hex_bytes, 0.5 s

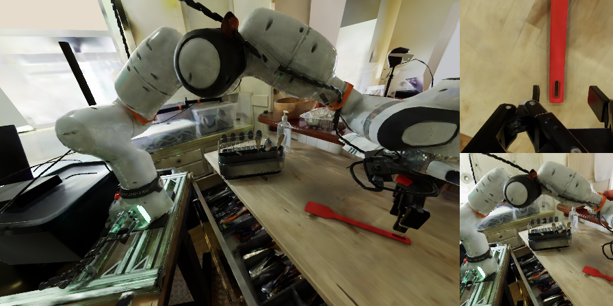R 416 386 282, -1 100 1, 60 0 80, 52. Camera 451, -5 43 90, 99 11 0

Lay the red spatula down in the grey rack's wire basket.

8057FA93D80080080061F
